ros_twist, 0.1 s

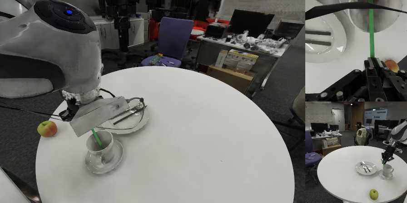R 398 -57 180, 10 41 -91, -97 25 1, 7. Camera 238 -402 511, 68 37 -63, 50 -87 3

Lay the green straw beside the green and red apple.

twist: {linear: {x: 0.010, y: 0.017, z: 0.124}, angular: {x: -0.14, y: 0.07, z: -0.10}}
gripper: {position: 0.008}
